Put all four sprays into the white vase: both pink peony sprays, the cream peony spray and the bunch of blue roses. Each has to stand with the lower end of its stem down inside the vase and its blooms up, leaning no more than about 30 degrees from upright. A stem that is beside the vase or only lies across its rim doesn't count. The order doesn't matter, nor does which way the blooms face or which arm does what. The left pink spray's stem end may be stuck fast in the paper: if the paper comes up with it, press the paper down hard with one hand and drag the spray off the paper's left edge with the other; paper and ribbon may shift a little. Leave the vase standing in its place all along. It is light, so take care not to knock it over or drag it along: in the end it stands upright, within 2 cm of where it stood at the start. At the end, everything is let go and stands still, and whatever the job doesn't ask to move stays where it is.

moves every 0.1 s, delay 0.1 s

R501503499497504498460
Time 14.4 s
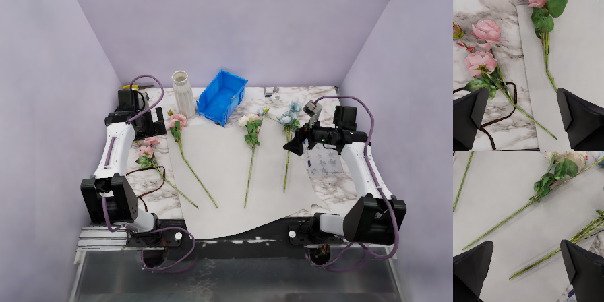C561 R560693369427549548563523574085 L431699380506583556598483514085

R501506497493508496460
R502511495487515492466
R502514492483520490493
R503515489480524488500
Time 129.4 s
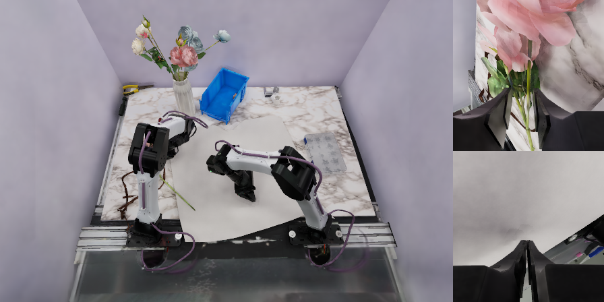C561 R530732324549586491587450499000 L426734370424564498560572535025

R510477500504502499500 L521453476514482485500
R508477499504501500500 L520456473514481483500
R508477499503501500500 L523468467512481484500
R508477499503501500500 L526480461509482484500
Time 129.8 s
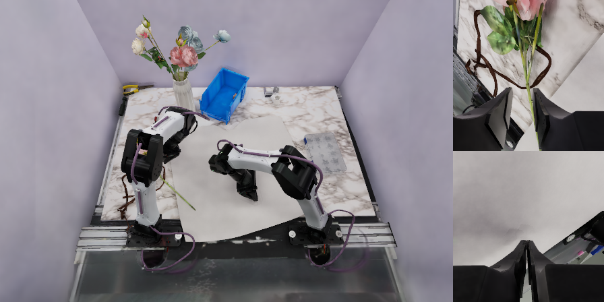C561 R530731324550586492586449497000 L435724361441581492567554551025

R507479499 L530493459508483486500
R505485499 L534500460509484487500
R503493499 L535506464510485488500
L536509469512485489500
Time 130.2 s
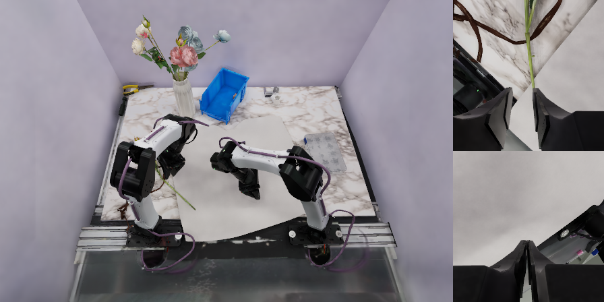C561 R532726324550586493586450495000 L447724343459590483568542560025

R499502500 L531510480513486491500
R498502500 L526509488513487493500
R498503500 L514505502512489497500
R498502501 L504501511512492501500
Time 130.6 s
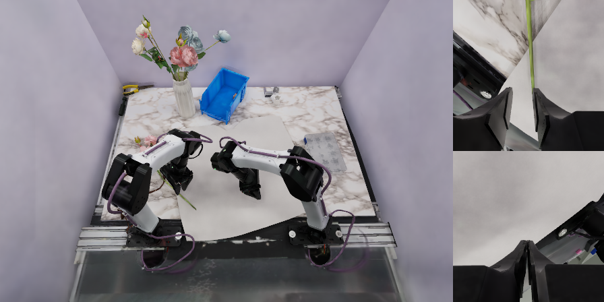C561 R532726324550586493586449495000 L457727331473594481566533567025

R499502501 L497498518511495503500
R499502501 L494497518511497505500
R498502500 L492497517510498506500
R498502500 L491497517510498506500
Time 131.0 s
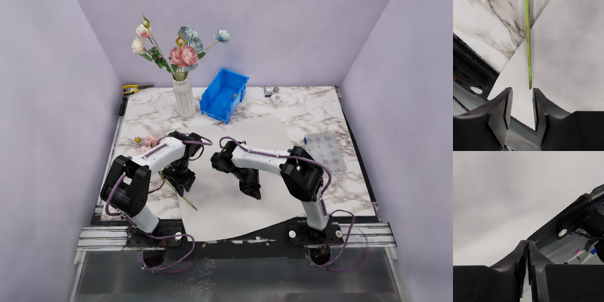C561 R532726324550586493586449495000 L459728332476595481564530571025

R498502500 L490496516509499506500
R499502501 L490497514508500506500
R499502501 L491497511506501506500
R499502501 L493498509504501505500
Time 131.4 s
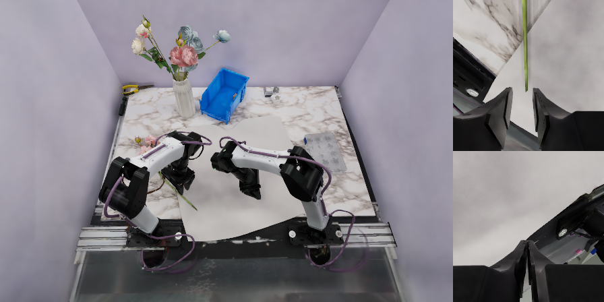C561 R532726324550586493586449495000 L457727334473595486562528573025

R499502500 L495498507503501503500
R499502500 L498498505
R499502500 L500499503
R499502500
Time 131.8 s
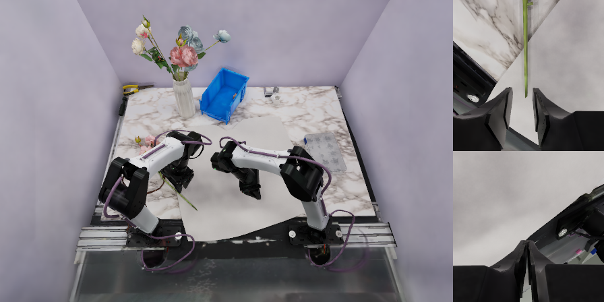C561 R532726324551586493586449495000 L456727335470595489562528573025

R499502500
hold
hold
hold
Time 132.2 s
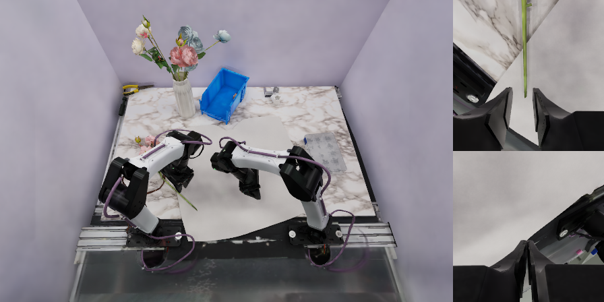C561 R532726324550586493586449495000 L456727336470595489562528573025

hold
R500510494500501502500 L498504501500502504500
R500520489499503503500 L496508503501503508500
R501530483499505505500 L492512505501505512500
R497534480499506507500 L490516507501505515500
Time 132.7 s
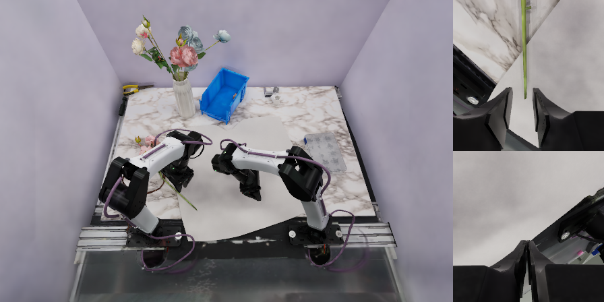C561 R534731322551586492586449495000 L455728336467594491563529572025

R493533484500505508500 L488519507502505517500
R489529488501504508500 L486521508503504517500
R487524496502503507500 L484523506503503513500
R489522499503502506500 L482526503502502510500
